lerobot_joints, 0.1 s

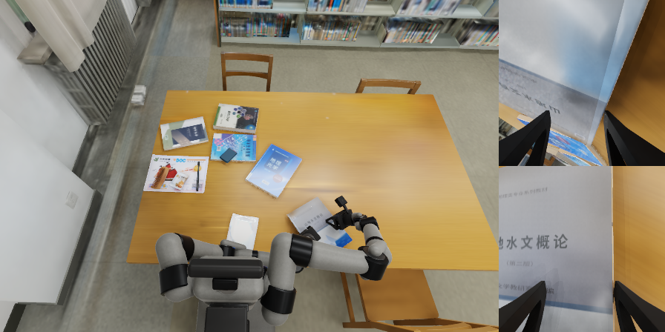R joints -22 89 -48 -83 57 7 -52, 338 -463 58, 30 50 -81, 52 -80 -30, 57. L joints 2 -28 -98 -64 -112 45 -86, 263 -327 60, 56 -10 -83, -51 74 -43, 46. Camera -117 -45 1287, 52 -1 -85, 2 -100 2
{"right_j1.pos": -22.3, "right_j2.pos": 88.8, "right_j3.pos": -47.7, "right_j4.pos": -83.1, "right_j5.pos": 57.5, "right_j6.pos": 6.5, "right_j7.pos": -51.9, "right_grip.pos": 63, "left_j1.pos": 2.0, "left_j2.pos": -28.5, "left_j3.pos": -97.5, "left_j4.pos": -63.9, "left_j5.pos": -112.1, "left_j6.pos": 44.6, "left_j7.pos": -86.4, "left_grip.pos": 51}

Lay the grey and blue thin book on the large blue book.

{"right_j1.pos": -22.1, "right_j2.pos": 88.7, "right_j3.pos": -48.4, "right_j4.pos": -84.2, "right_j5.pos": 58.1, "right_j6.pos": 6.5, "right_j7.pos": -52.0, "right_grip.pos": 62, "left_j1.pos": 1.7, "left_j2.pos": -28.9, "left_j3.pos": -97.5, "left_j4.pos": -64.3, "left_j5.pos": -112.2, "left_j6.pos": 44.5, "left_j7.pos": -86.0, "left_grip.pos": 51}
